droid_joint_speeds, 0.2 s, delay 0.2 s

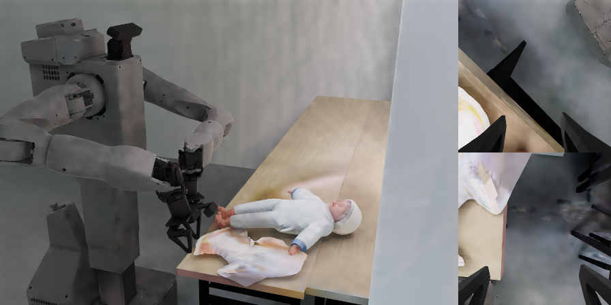R joints -98 -80 112 101 -114 -55 -26, 574 -468 141, 32 4 -95, 10 -100 0, 79. L joints 68 8 -87 -91 -18 42 87, 445 -207 73, -4 -5 -100, -77 64 0, 50. Torso joints -397. Base. Head 0 27. Camera 1096 -1636 881, -31 89 -34, 94 33 0

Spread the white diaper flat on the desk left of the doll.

[0.00, 0.00, 0.00, 0.00, 0.00, 0.00, 0.00, 0.12, 0.00, 0.00, 0.00, 0.00, 0.00, 0.00, 0.00, 0.45, 0.000, 0.049, -0.008, 0.00, 0.00, 0.00]
